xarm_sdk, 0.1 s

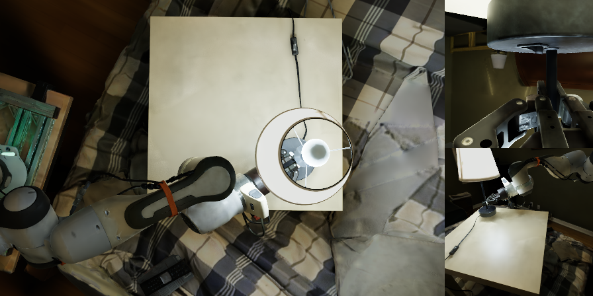R 831 346 534, 61 72 -32, -77 64 0, 11. Camera 651 227 1895, -1 5 -100, 95 33 0
arm.set_servo_cartesian([830.8, 346.0, 533.7, -179.1, 71.3, -129.2])
arm.set_gripper_position(108)

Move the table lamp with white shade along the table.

arm.set_servo_cartesian([832.6, 347.5, 534.6, -179.9, 71.9, -130.0])
arm.set_gripper_position(0)
